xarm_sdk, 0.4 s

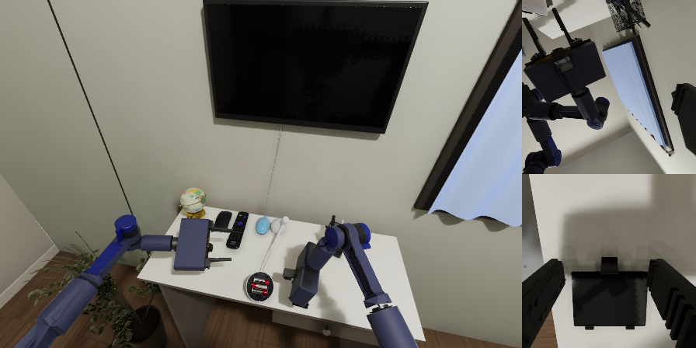R 443 -118 41, 8 24 -97, 95 -31 0, 46. L 526 84 154, 3 -99 -10, 93 -1 38, 80. Base. Camera 40 -3 783, 80 -2 -60, -2 -100 1
right.set_servo_cartesian([443.4, -117.8, 40.9, 179.8, -14.9, 72.1])
right.set_gripper_position(475)
left.set_servo_cartesian([526.4, 83.9, 154.2, 104.6, 66.9, 15.4])
left.set_gripper_position(832)
base.move(0.0, 0.0, 0.0)

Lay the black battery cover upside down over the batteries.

right.set_servo_cartesian([444.1, -120.4, 25.0, 179.8, -14.9, 72.1])
right.set_gripper_position(328)
left.set_servo_cartesian([526.4, 84.2, 154.1, 104.7, 66.9, 15.5])
